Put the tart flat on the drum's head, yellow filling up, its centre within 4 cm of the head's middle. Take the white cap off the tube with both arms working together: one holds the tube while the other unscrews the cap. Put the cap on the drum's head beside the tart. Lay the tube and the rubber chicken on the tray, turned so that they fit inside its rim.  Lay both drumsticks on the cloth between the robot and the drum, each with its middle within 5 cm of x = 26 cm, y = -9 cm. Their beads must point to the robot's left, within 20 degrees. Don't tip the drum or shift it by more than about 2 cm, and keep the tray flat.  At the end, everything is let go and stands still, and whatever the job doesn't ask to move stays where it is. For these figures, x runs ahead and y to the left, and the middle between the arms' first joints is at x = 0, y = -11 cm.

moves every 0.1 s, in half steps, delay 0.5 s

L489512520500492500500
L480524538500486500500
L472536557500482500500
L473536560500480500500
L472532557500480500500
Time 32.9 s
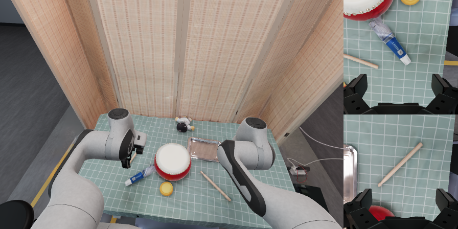C547 R578691343501600498494498400085e571605226 L453689351498600500492500400085e447605234

L472534554500480500500
L472536557500480500500
L472536557500480500500
L472534557500480500500
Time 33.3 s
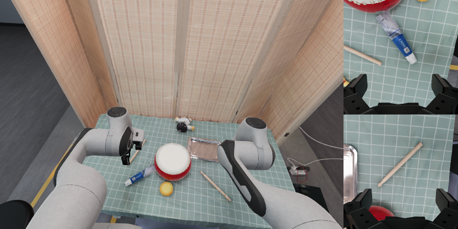C547 R578691343501600498494498400085e571605226 L449695359498600501503501400085e448602242

L472534557500482500500
L474534556500482500500
L472536557500480500500
L472536557500480500495
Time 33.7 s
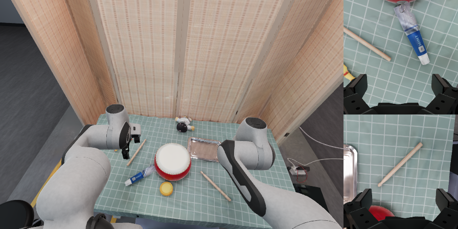C547 R578691343501600498494498400085e571605226 L444702370499600500519501402085e449599257

L474536556500480500495
L474536556498480499500
L472536557498480499500
L474536559500480500500
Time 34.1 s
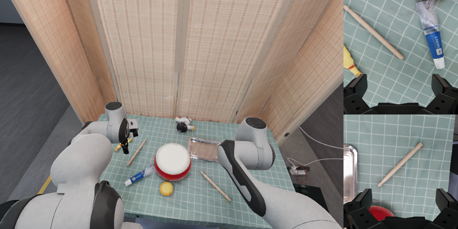C547 R578691343501600498494498400085e571605226 L438709381499600500532501405085e448598272

L475538557500480500500
L477538555500480500500
L474538556500480500500
L474540556500480500500
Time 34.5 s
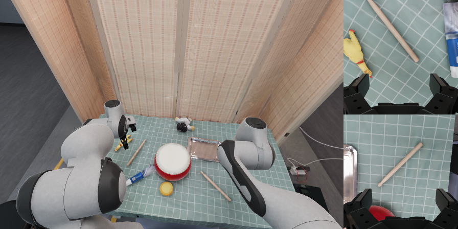C547 R578691343501600498494498400085e571605226 L433717392499600500546500411080e446600286

L476538553500480497500
L485522534500488497500
L486520530500492500500
L490520525500490500500
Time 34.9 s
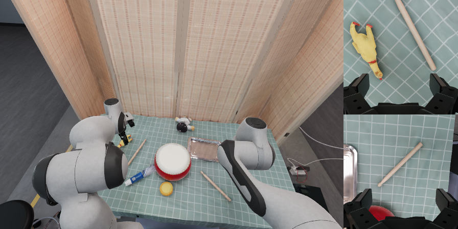C547 R578691343501600498494498400085e571605226 L427724403499600500559500419080e444604300

L485526532500488500500
L490522525500492500500
L495514516500494500500
L496510512500494500500
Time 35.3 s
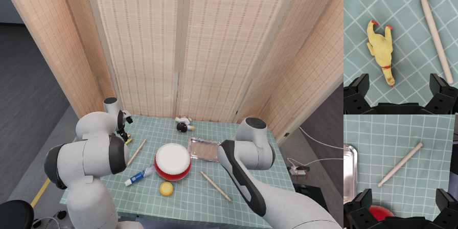C547 R578691343501600498494498400085e571605226 L423731412500600500568500427080e442610311

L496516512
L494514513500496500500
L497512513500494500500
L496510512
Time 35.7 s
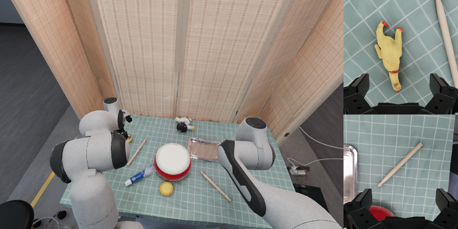C547 R578691343501600498494498400085e571605226 L421735417500600500573500431080e442613316

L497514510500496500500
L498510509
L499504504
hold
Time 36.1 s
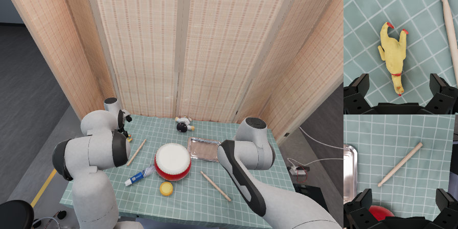C547 R578691343501600498494498400085e571605226 L420737419500600500575500434080e441615318

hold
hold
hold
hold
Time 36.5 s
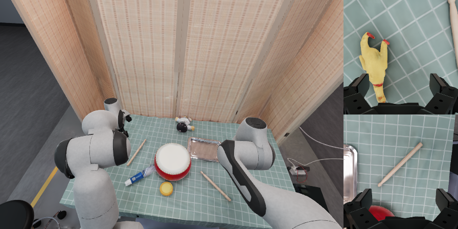C547 R578691343501600498494498400085e571605226 L419739420499600500577500436080e441617320

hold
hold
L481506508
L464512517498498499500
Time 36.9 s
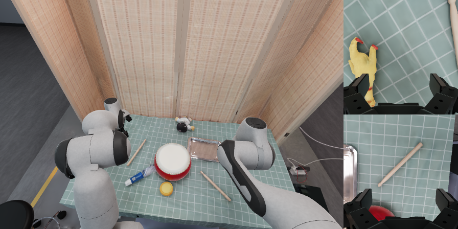C547 R578691343501600498494498400085e571605226 L419739420499600500577500436080e441617320

L446522526
L445526528
L450528527500498500500
L453530524
L464542520
L473554514
L488558508
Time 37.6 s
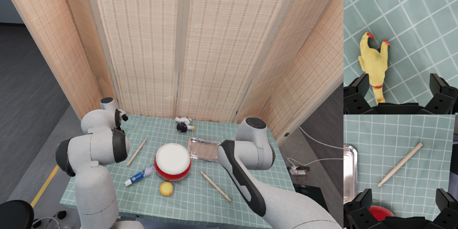C547 R578691343501600498494498400085e571605226 L411742423500600499577500437080e438621324

L495558506
L500544503
L500534503
L499516504
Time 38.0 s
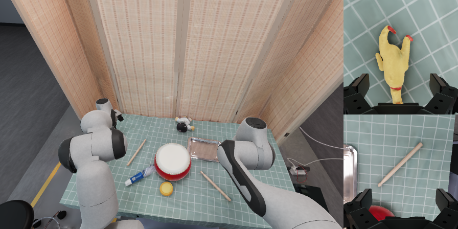C547 R578691343501600498494498400085e571605226 L402749427500600499578499437080e435628329

L499506504
L500502503501498498460
L500504500501498498460
L500504500501500498460
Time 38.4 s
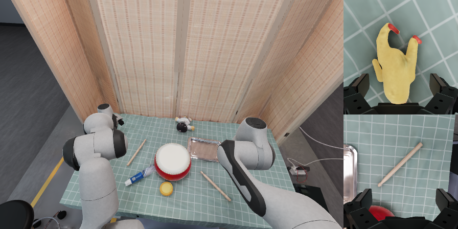C547 R578691343501600498494498400085e571605226 L401760428500600499578499437080e433633334

L500504500502500501460
L502502501500500500460
L500502500500500500460
L500502500500500500460
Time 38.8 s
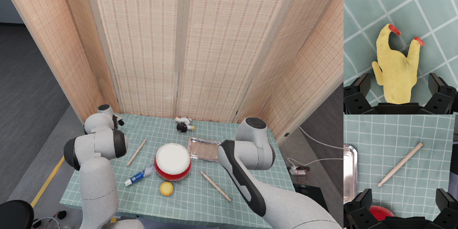C547 R578691343501600498494498400085e571605226 L401761428500600499578499438072e433634334

L500502500500500500460
L500490500500500500460
L500476500
L500448500
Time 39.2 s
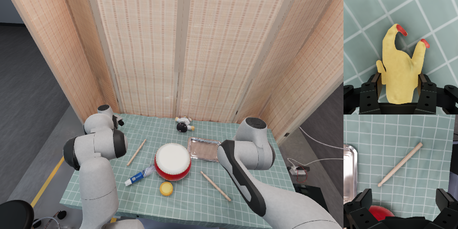C547 R578691343501600498494498400085e571605226 L401761428500600500578500438044e433634334

L500428497
L498450496
L498484496
L500510497
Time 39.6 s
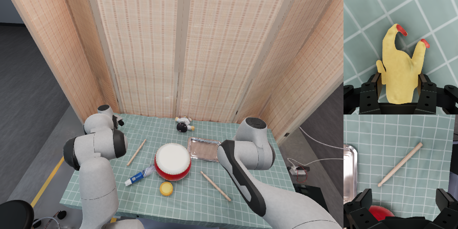C547 R578691343501600498494498400085e571605226 L401761428500600500578500438044e433634334

L502506501
L500494503
hold
hold
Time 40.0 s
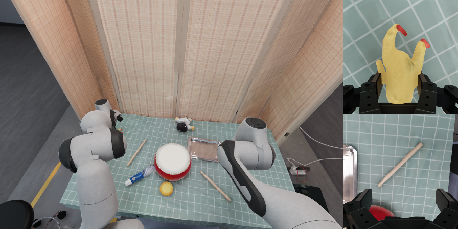C547 R578691343501600498494498400085e571605226 L401750428500600499578499438044e434629330

hold
hold
hold
L511490519500504500490
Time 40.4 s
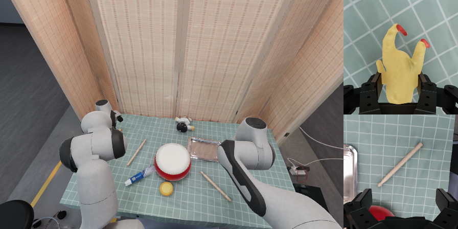C547 R578691343501600498494498400085e571605226 L401751428500600500578500438044e434629331

L521478537500508500490
L542472546500510500490
L552474541500512500490
L559480529500512500490
L563482524500510500490
L566484517499510502490
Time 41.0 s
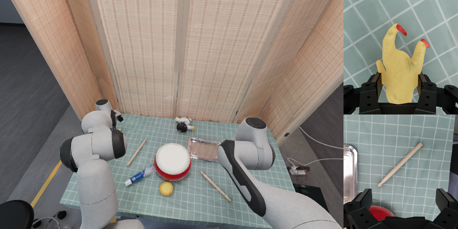C547 R578691343501600498494498400085e571605226 L403750430500600500577500436044e434629331

L567484512499510502490
L568484508500510500490
L566484507500510500490
L567488502500512500490
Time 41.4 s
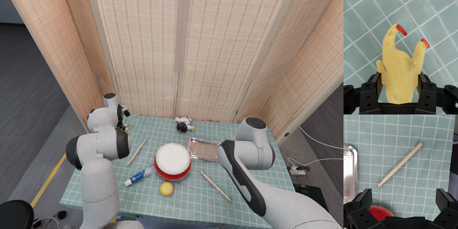C547 R578691343501600498494498400085e571605226 L414745438500600500572500430044e438631333

L570490502500512500490
L568490501500510500490
L565490498500510500490
L568492495500510500490
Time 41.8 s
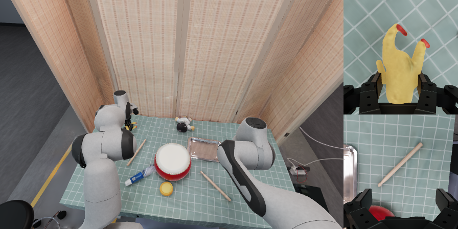C547 R578691343501600498494498400085e571605226 L428742441500600500566500425044e443630333

L569492496500510500490
L569492496500510500490
L569492496500512500490
L569492493500512500490
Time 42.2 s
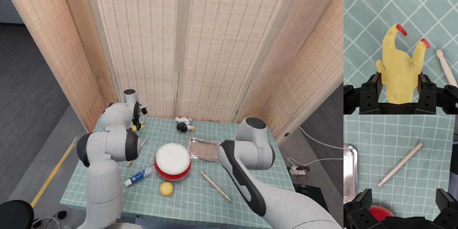C547 R578691343501600498494498400085e571605226 L443740442500600500559500419044e447629332

L567494492500510500490
L567494492500510500490
L567494492499510502490
L569494491499510502490
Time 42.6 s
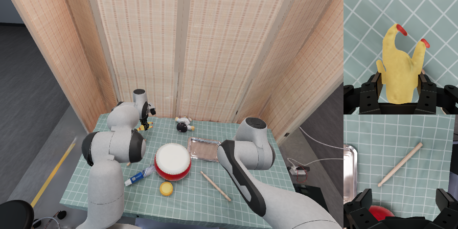C547 R578691343501600498494498400085e571605226 L458739441500600500553500415044e452628331

L569496491500510500490
L567500492500512500490
L567500492500512500490
L570498492502512501490
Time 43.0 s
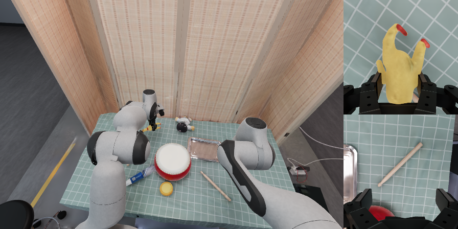C547 R578691343501600498494498400085e571605226 L472738440500600500545500411044e456628331

L570498489500510500490
L567500489500510500490
L567502489500510500490
L567502489500510500490
